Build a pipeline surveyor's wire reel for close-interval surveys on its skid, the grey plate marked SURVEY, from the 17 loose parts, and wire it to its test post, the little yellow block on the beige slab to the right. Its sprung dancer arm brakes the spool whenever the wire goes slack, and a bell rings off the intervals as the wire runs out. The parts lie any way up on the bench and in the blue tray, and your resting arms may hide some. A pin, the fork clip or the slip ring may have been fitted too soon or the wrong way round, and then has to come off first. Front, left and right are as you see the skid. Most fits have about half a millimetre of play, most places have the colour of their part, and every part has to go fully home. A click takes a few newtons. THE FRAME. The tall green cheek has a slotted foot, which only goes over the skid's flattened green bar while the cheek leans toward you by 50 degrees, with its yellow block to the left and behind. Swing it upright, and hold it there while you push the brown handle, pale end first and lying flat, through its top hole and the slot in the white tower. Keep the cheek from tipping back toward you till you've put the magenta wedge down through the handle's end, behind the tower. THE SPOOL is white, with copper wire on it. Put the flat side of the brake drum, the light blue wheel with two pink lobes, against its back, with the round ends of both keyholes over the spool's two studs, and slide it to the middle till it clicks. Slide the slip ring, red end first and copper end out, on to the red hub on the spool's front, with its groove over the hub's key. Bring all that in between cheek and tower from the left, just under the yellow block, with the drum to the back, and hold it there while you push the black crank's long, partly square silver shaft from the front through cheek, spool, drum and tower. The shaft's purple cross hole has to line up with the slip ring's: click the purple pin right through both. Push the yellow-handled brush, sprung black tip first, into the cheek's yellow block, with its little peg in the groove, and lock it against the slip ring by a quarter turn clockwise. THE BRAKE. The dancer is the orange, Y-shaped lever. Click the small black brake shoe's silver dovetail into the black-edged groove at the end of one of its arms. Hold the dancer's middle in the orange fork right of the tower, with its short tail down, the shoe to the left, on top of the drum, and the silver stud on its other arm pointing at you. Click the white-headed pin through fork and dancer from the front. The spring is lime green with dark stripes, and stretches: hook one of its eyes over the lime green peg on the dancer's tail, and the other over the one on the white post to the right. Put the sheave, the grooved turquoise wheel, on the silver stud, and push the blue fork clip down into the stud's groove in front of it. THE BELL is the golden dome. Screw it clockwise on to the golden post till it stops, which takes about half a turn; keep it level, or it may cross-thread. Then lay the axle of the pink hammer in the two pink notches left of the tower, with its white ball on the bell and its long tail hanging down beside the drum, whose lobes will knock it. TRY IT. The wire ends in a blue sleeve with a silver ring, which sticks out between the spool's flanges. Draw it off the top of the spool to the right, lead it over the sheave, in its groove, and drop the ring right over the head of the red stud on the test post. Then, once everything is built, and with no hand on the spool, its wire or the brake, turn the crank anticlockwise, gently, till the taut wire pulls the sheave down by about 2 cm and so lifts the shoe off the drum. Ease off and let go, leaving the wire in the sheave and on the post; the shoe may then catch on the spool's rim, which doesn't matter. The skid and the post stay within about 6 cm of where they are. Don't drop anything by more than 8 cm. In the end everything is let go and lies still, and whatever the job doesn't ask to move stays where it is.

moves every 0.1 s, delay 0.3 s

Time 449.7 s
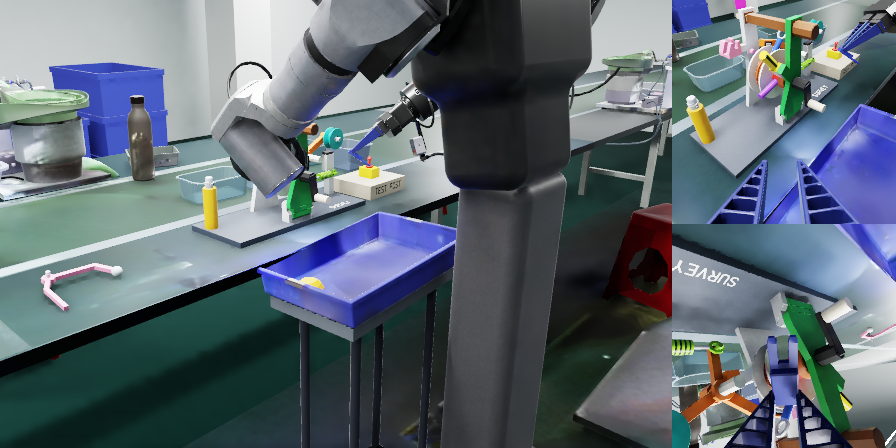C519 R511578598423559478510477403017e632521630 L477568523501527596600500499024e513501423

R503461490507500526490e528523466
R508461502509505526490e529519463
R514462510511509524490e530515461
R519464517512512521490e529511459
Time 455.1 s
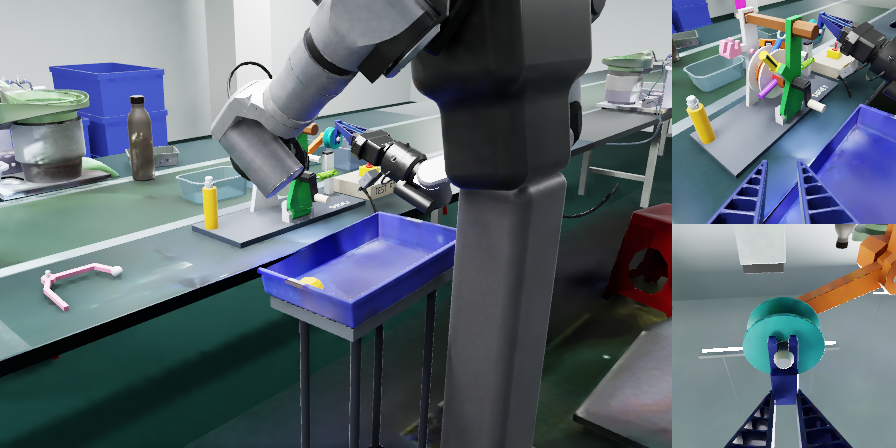C519 R504569630426473562436500423017e615563582 L477568523501527596600500499024e513501423

hold
hold
hold
hold
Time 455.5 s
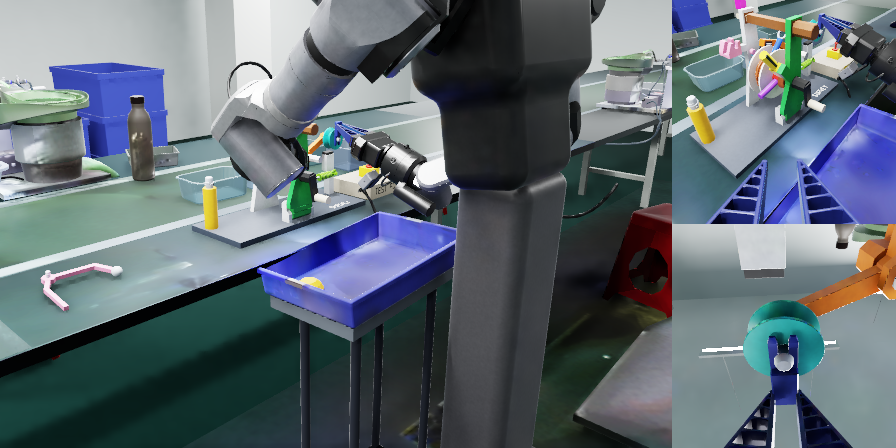C519 R504569630426473562436500423017e614563583 L477568523501527596600500499024e513501423

hold
hold
R500501500500500500514
R500501500500500500512
R500500500500500500509
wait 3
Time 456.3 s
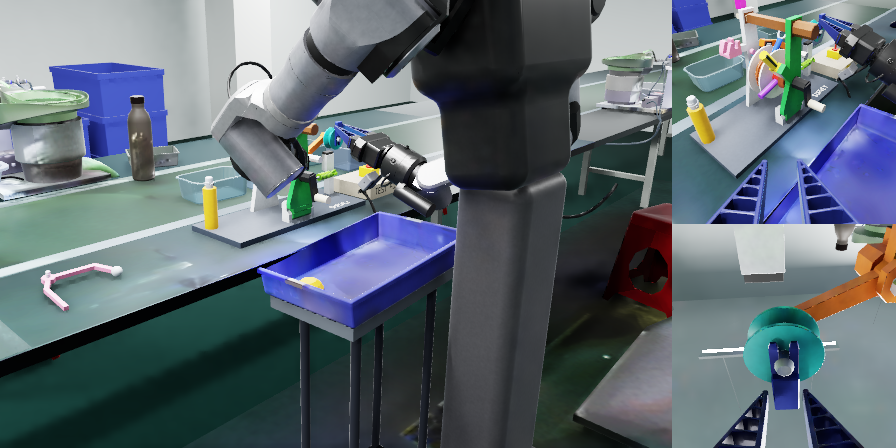C519 R504570630426473562436500423027e614563582 L477568523501527596600500499024e513501423

R502500498
R504500497
R505502496
R505502497
R504502498
R504501498
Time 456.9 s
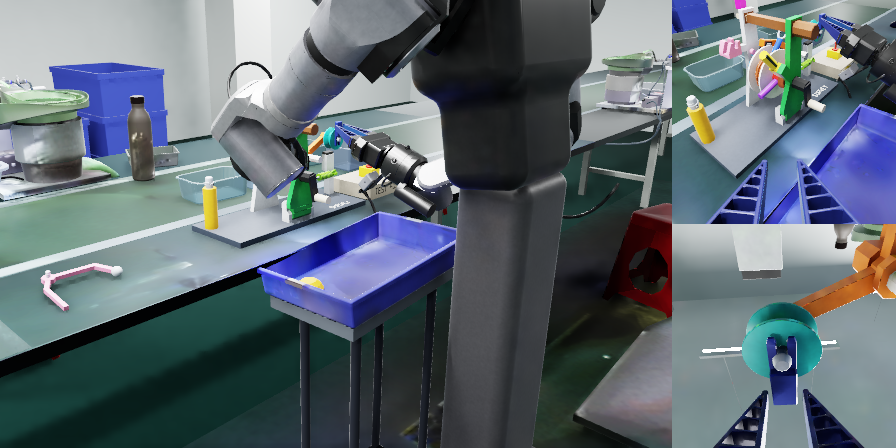C519 R505570629426473562436499423028e615563582 L477568523501527596600500499024e513501423

R504501498
R503502498
R503502498e502499506
R504502497e502499506
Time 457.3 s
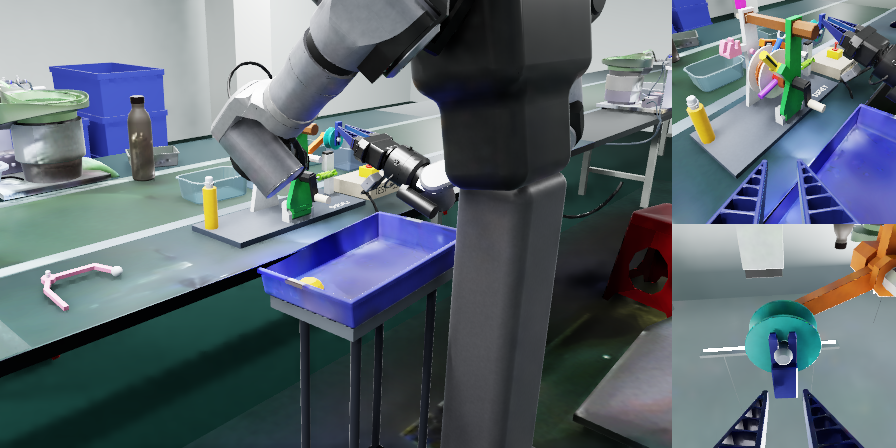C519 R506570628426473562436500423028e616563582 L477568523501527596600500499024e513501423

R503501497
R503500498
R503501498
R503502498
